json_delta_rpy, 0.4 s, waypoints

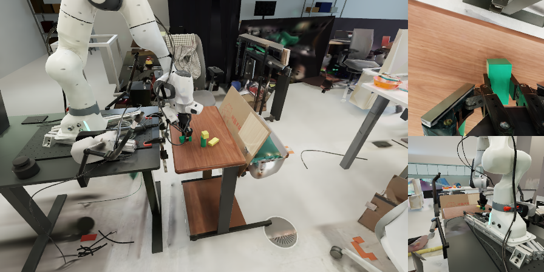R 472 -89 37, -2 0 -100, -34 94 1, 30. Camera 433 -955 668, 13 80 -58, 99 -15 1

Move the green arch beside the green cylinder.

{"arm": {"position": {"x": 7.1, "y": -2.2, "z": -13.3}, "rotation": {"roll": -0.1, "pitch": -1.4, "yaw": 1.2}, "grip": 0.00}}
